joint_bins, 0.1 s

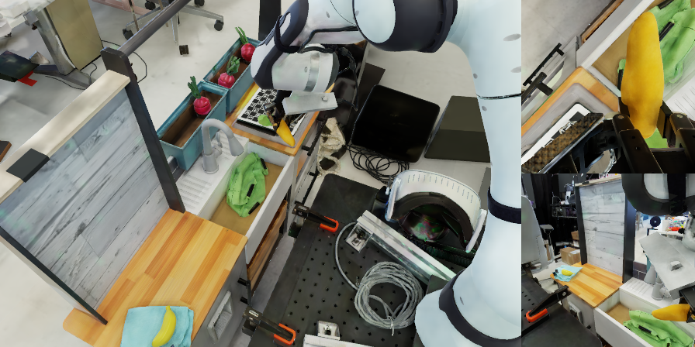R joints -30 42 -6 -108 28 153 -16, 518 -364 141, 14 7 -99, 67 73 15, 25. Camera 223 340 915, 28 -54 -79, -89 -46 0

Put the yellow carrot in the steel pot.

126 134 126 141 126 118 129 0
